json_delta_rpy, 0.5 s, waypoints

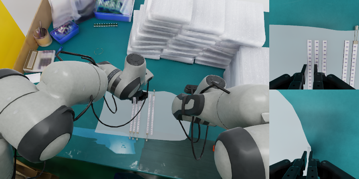R 464 -270 23, 0 0 -100, 4 -100 0, 8. L 511 22 34, 0 0 -100, 4 -100 0, 18. Camera 73 -45 954, 48 7 -87, 15 -99 0

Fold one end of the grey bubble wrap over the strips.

{"right": {"position": {"x": -0.1, "y": 0.8, "z": -1.2}, "rotation": {"roll": 0.5, "pitch": 0.0, "yaw": 0.0}, "grip": 0.00}, "left": {"position": {"x": -0.7, "y": 0.3, "z": 3.8}, "rotation": {"roll": 0.0, "pitch": 0.1, "yaw": 0.0}, "grip": 0.21}}
